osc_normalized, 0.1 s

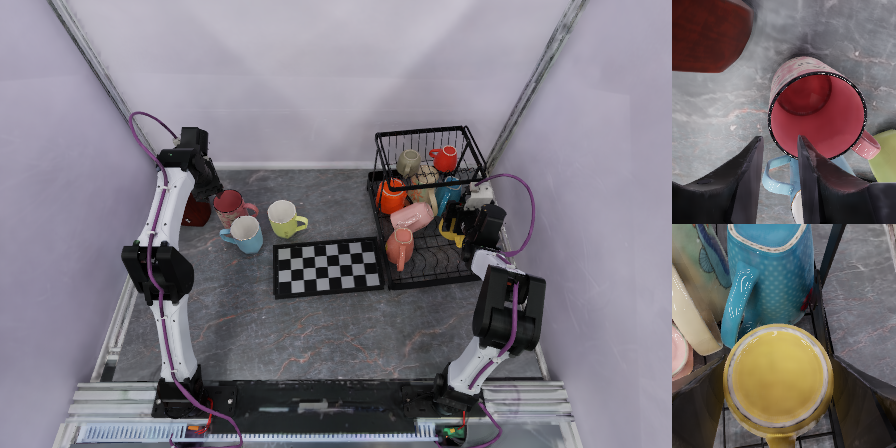R 490 -404 103, 93 1 -37, 1 -100 0, 74. L 515 313 163, 44 17 -88, 41 -91 3, 26. Camera -94 -40 981, 53 0 -85, 0 -100 0

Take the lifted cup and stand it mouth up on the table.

[-0.004, 0.011, 0.021, 0.006, 0.012, 0.000, -0.14, -0.019, -0.037, 0.047, -0.073, -0.025, -0.018, 0.41]
